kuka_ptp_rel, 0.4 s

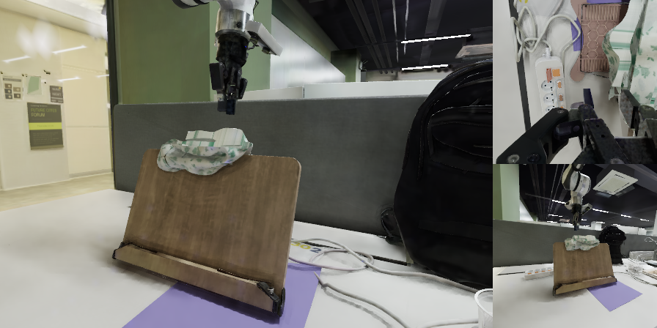R joints 10 37 -12 -60 9 88 -90, 694 37 355, -16 1 -99, -99 2 16, 34. Camera 87 -332 315, 88 45 -13, 46 -89 2

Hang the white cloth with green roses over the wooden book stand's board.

PTP_REL {A1 -0.01, A2 -0.15, A3 0.05, A4 -0.06, A5 -0.05, A6 -0.06, A7 0.04}
